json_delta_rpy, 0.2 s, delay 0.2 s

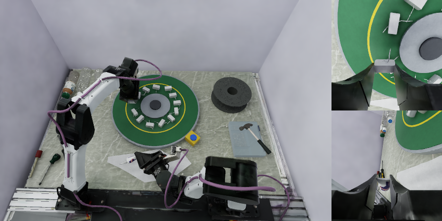R 169 71 115, 84 53 -9, 12 -35 -93, 26. L 457 145 95, 39 -3 -92, -3 -100 2, 38. Camera -104 -44 867, 54 2 -84, 3 -100 0

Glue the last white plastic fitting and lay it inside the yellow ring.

{"right": {"position": {"x": -0.4, "y": -8.0, "z": 3.8}, "rotation": {"roll": -1.6, "pitch": 7.4, "yaw": 0.2}, "grip": 0.23}, "left": {"position": {"x": 0.5, "y": 0.2, "z": -14.0}, "rotation": {"roll": 0.1, "pitch": 0.4, "yaw": 0.6}, "grip": 0.00}}
